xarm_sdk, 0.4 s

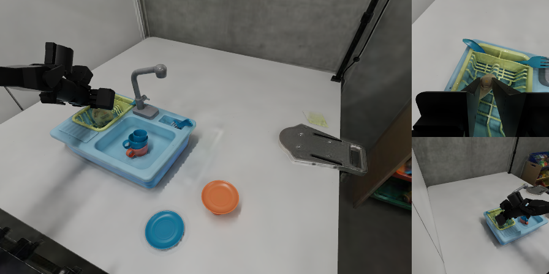R 606 208 137, 65 17 -74, 26 -97 0, 15. Camera 206 -359 576, 65 28 -71, 40 -91 1
arm.set_servo_cartesian([605.9, 207.9, 137.1, 179.8, -42.0, 15.2])
arm.set_gripper_position(146)

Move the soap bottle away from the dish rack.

arm.set_servo_cartesian([604.6, 207.4, 184.5, 179.9, -42.1, 15.2])
arm.set_gripper_position(86)
